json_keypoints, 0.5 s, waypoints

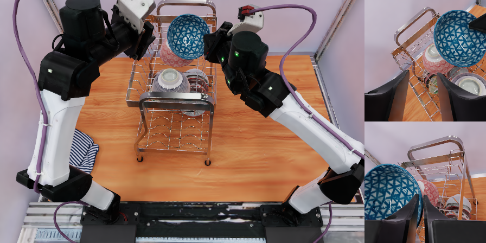R 367 -21 464, 97 25 -2, 22 -87 -43, 5. L 329 138 520, 80 -56 -21, -59 -72 -35, 42. Camera -189 30 962, 51 3 -86, 1 -100 -3
{"right": {"points": [250.5, -50.6, 466.6, 364.0, -9.7, 469.7, 369.3, -31.4, 458.9]}, "left": {"points": [232.9, 205.3, 545.8, 310.7, 115.8, 509.4, 347.8, 161.0, 531.3]}}

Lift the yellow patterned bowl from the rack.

{"right": {"points": [229.7, -156.1, 477.4, 343.2, -116.1, 472.5, 347.3, -133.8, 464.2]}, "left": {"points": [268.7, 316.6, 460.5, 336.4, 225.2, 411.5, 376.6, 257.2, 446.4]}}
